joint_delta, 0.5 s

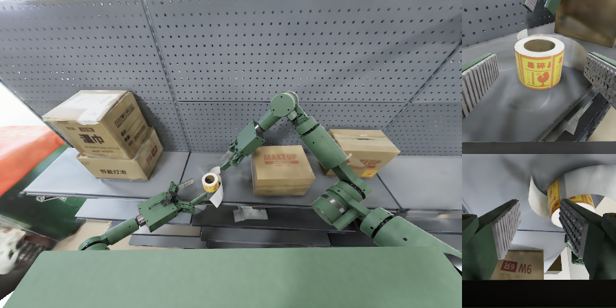R joints 159 -111 58 56 53 -93 -37, 532 40 94, -2 60 -80, -100 -3 0, 40. L joints -56 -73 133 -142 2 32 10, 439 140 56, 67 -70 -26, -72 -69 0, 83. Torso joints 353. Base. Head 0 49. Camera 111 1 609, 67 1 -74, -1 -100 -2

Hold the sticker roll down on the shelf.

R512494489483497489505495 L448472520574521482470503
